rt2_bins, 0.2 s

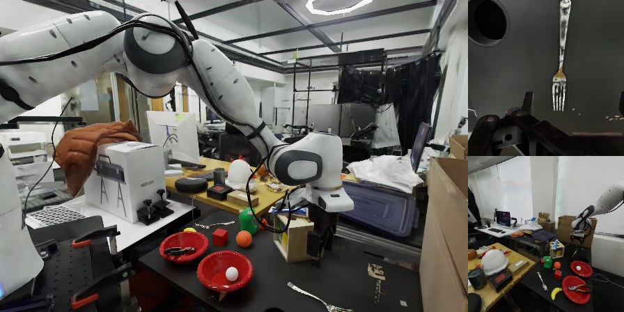R 668 -261 139, 1 -5 -100, 97 24 0, 88. Camera 151 -569 546, 57 80 -21, 81 -58 -1

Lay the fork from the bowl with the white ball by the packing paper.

0 128 128 128 128 128 128 0
